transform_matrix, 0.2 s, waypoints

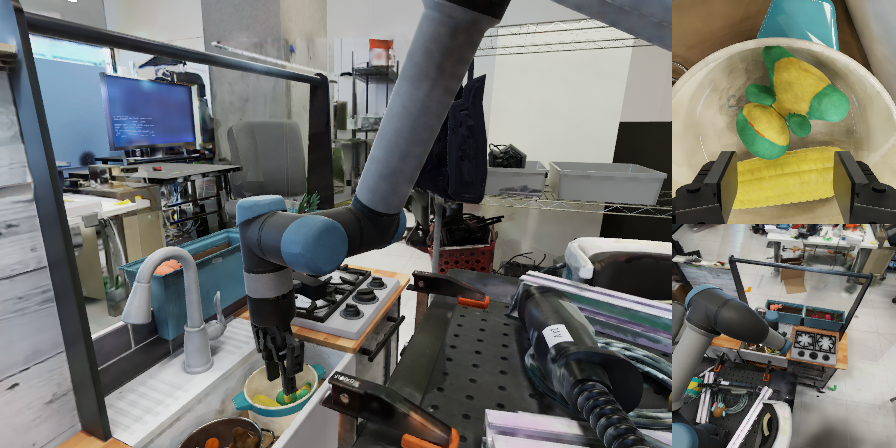R 619 -105 92, -9 1 -100, -91 41 9, 46. Camera 274 355 502, 45 -86 -25, -89 -46 0
matrix: -0.407 -0.909 -0.092 0.619 -0.913 0.408 0.009 -0.105 0.029 0.088 -0.996 0.092; gripper: 0.046

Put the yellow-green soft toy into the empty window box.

matrix: -0.381 -0.922 -0.075 0.620 -0.924 0.381 0.009 -0.104 0.021 0.072 -0.997 0.091
